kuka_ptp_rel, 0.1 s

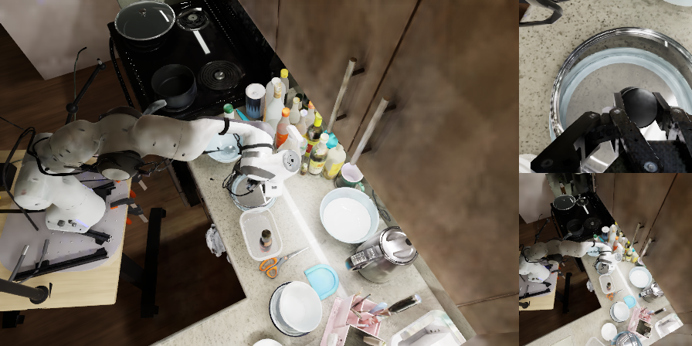R joints -2 49 0 -70 15 98 34, 659 36 5, -35 27 -90, 65 76 -2, 34. Camera 620 -546 1185, 5 46 -88, 100 -9 2

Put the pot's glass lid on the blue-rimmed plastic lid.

PTP_REL {A1 -0.02, A2 -0.09, A3 -0.03, A4 -0.14, A5 0.13, A6 0.02, A7 0.21}
GRIP(0.4)
